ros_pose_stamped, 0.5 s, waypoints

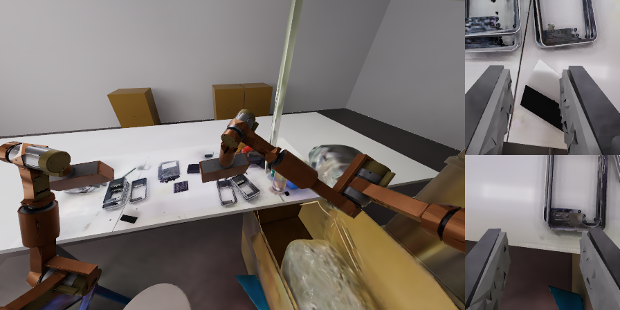R 807 47 229, 45 15 -88, 32 -95 0, 24. L 774 503 232, 50 16 -85, 31 -95 0, 14. Base. Camera 368 0 648, 82 0 -57, 0 -100 0
right_pose: {position: {x: 0.8074, y: 0.0471, z: 0.2287}, orientation: {x: -0.957, y: -0.156, z: -0.240, w: 0.039}}
right_gripper: {position: 0.0243}
left_pose: {position: {x: 0.7737, y: 0.5032, z: 0.2325}, orientation: {x: -0.949, y: -0.152, z: -0.272, w: 0.042}}
left_gripper: {position: 0.0144}
base: {forward: 0.0000, left: 0.0000, turn_left: 0.000}

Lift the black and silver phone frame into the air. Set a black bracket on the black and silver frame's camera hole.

right_pose: {position: {x: 0.8075, y: 0.0470, z: 0.2288}, orientation: {x: -0.957, y: -0.155, z: -0.240, w: 0.039}}
right_gripper: {position: 0.0229}
left_pose: {position: {x: 0.7737, y: 0.5030, z: 0.2325}, orientation: {x: -0.950, y: -0.152, z: -0.271, w: 0.042}}
left_gripper: {position: 0.0143}
base: {forward: 0.0241, left: 0.0053, turn_left: -0.024}
